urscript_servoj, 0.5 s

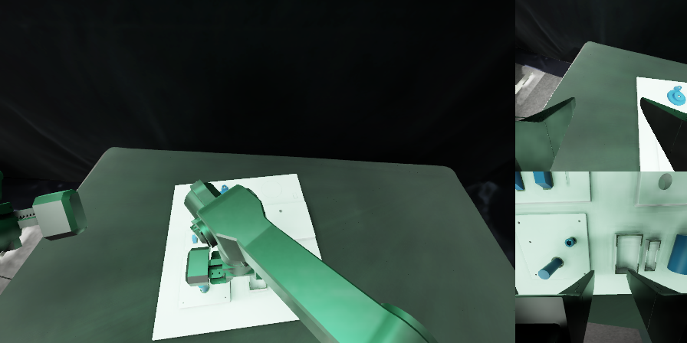R joints 46 118 97 -69 -1 35, 268 33 76, -2 0 -100, 19 -98 0, 39. L joints 20 60 60 -42 0 0, 294 355 240, 69 25 -68, 34 -94 0, 78. Camera 151 -14 558, 63 6 -78, 9 -100 -1
servoj([0.8018, 2.0595, 1.6882, -1.2113, -0.0172, 0.6143]) # right
rq_move(140) # right
servoj([0.3420, 1.0537, 1.0465, -0.7371, -0.0020, -0.0043]) # left
rq_move(25) # left

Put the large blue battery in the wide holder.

servoj([0.5204, 1.9002, 1.4082, -1.0982, -0.0062, 0.3431]) # right
rq_move(120) # right
rq_move(19) # left
